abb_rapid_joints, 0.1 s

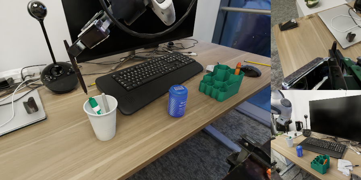R joints 22 27 7 -110 87 149 61, 608 407 261, 25 76 -60, 95 -33 -1, 8. Camera 252 455 368, 75 -39 -54, -48 -87 -4
MoveAbsJ [21.8,26.8,7.0,-110.1,87.4,149.4,61.0], vmax, fine, tool0;
g_MoveTo 7.9;

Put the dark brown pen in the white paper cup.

MoveAbsJ [21.5,30.9,7.1,-109.0,91.5,149.6,54.8], vmax, fine, tool0;
g_MoveTo 0.1;
